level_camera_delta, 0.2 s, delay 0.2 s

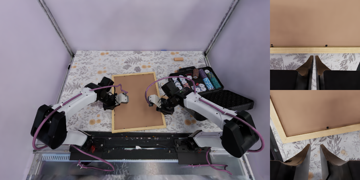R 165 784 305, -38 92 3, 12 1 99, 20. L -153 790 335, 40 91 2, 9 -2 -100, 4. Camera 854, -1 86 51, 100 2 0

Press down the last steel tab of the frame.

R500500500500500500501 L514529472502501501496
